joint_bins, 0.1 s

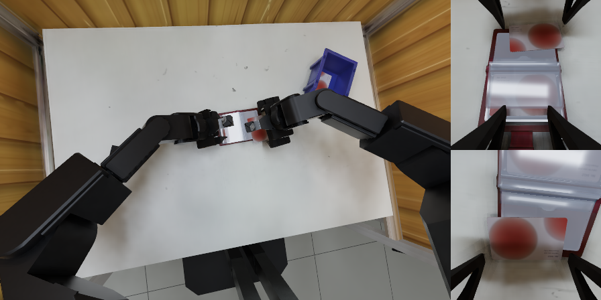R joints -57 26 81 -80 -51 44 70, 408 -80 25, -2 9 -100, 99 16 -1, 97. L joints 50 -35 -79 77 43 -40 -19, 412 62 20, 3 -72 -69, -100 -5 0, 48. Camera 320 148 612, 4 -15 -99, -12 -98 14

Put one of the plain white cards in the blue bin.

128 128 128 128 129 128 127 251 128 128 128 128 128 128 128 121
